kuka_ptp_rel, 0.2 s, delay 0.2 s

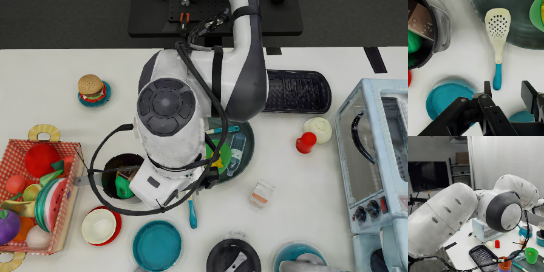R joints -6 58 0 -58 0 117 -14, 777 -77 124, 0 1 -100, -13 99 1, 41. Camera 964 -36 756, -45 -1 -89, 0 100 -1

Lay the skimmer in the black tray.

PTP_REL {A1 0.20, A2 2.34, A3 -0.09, A4 0.51, A5 -0.26, A6 1.90, A7 -0.17}
GRIP(39.9)
